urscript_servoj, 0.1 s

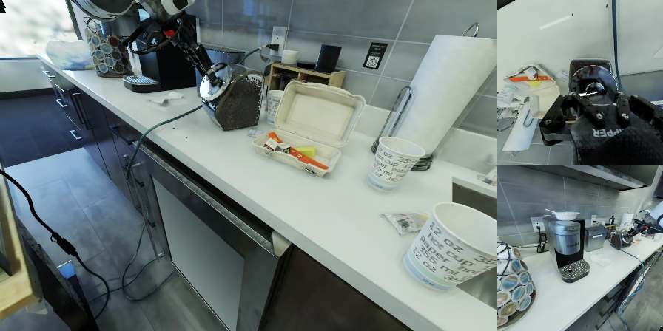R joints -10 3 -4 -134 -9 172 9, 627 -146 169, 54 -15 -83, 26 96 0, 68. Camera 213 -678 300, 64 52 -56, 67 -73 9
servoj([-0.1801, 0.0544, -0.0637, -2.3469, -0.1654, 3.0083, 0.1648])
rq_move(59)

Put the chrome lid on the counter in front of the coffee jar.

servoj([-0.1709, 0.0571, -0.0671, -2.3398, -0.1555, 2.9956, 0.1620])
rq_move(176)
